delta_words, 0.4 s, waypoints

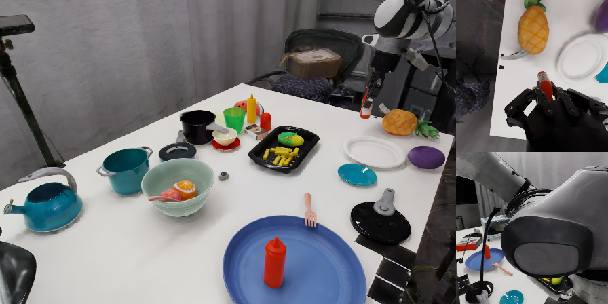R 451 379 883, -14 99 3, -35 -2 -94, 29. Camera 487, -1 53 84, 100 3 0

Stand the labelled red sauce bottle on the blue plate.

R left 108 up 32 near 149 tipaway 2 ccw 16 close 29
